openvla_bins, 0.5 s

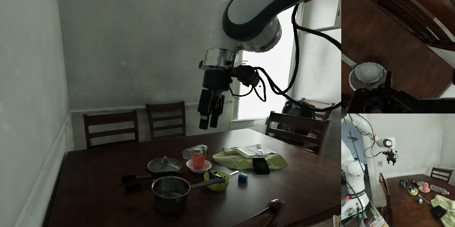R 107 45 578, -16 98 7, -47 -1 -88, 89. Camera 538, 1 -98 -22

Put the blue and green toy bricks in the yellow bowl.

184 157 212 133 144 122 255
